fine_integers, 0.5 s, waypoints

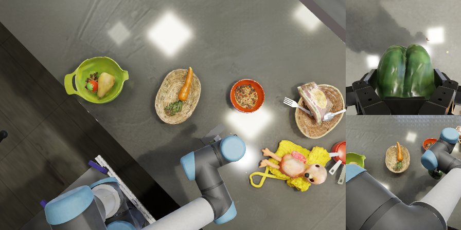R 469 -51 96, 0 0 -100, 99 -12 0, 70. Camera 333 63 1367, 9 8 -99, 69 -72 0
46911,-5051,9628,23478,20835,50,7022

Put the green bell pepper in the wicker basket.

51112,13852,12025,28612,12935,19,3073
